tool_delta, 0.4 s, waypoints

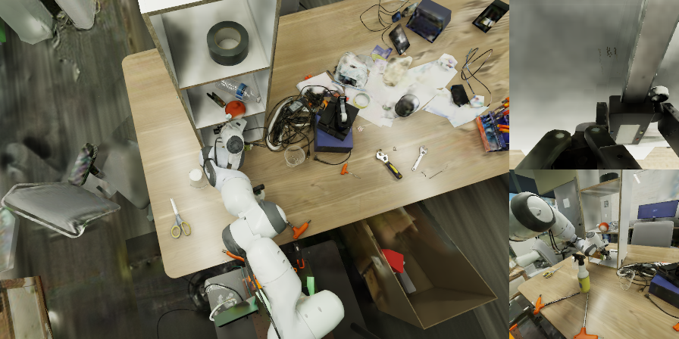R -115 1373 625, -15 78 61, -97 0 -25, 38. Camera 1427, 2 96 27, 100 -2 0

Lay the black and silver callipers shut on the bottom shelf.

R494488527501498501462
